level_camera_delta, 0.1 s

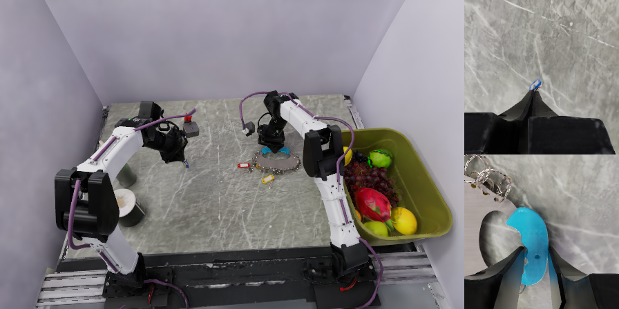R 155 864 626, -24 97 -4, -2 4 100, 28. L -183 742 501, 58 77 26, 42 -1 -91, 2. Camera 881, -1 82 57, 100 2 0

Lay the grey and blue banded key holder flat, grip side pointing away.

R503499507500500499472 L500500500500500500498
